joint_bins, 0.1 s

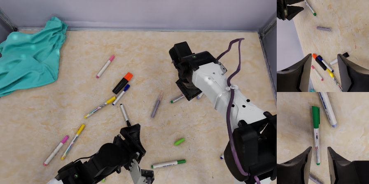R joints 19 129 107 -65 26 78, 434 -202 44, 17 -38 -91, -87 -49 4, 32. L joints -54 85 35 18 1 75, 265 -5 98, 48 -70 -53, -52 26 -81, 48. Camera 163 -17 747, 36 1 -93, 1 -100 -1

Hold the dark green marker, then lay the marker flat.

128 129 126 131 128 128 94 129 129 128 127 128 128 142
